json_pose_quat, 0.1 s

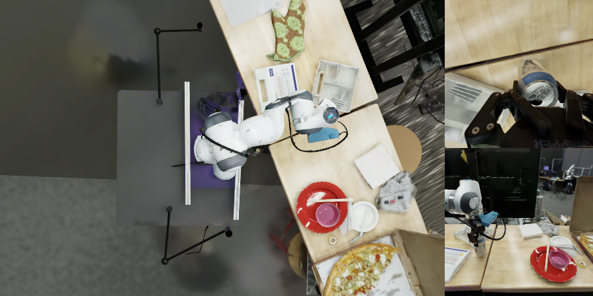R 392 146 106, -1 -1 -100, -98 -18 1, 67. Camera -68 25 1988, 3 -1 -100, 100 1 3
{"arm": {"position": [0.392, 0.146, 0.106], "rotation": [0.007, 0.768, -0.640, -0.003], "gripper": 0.067}}

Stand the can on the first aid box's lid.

{"arm": {"position": [0.389, 0.144, 0.140], "rotation": [0.004, 0.768, -0.640, 0.000], "gripper": 0.056}}
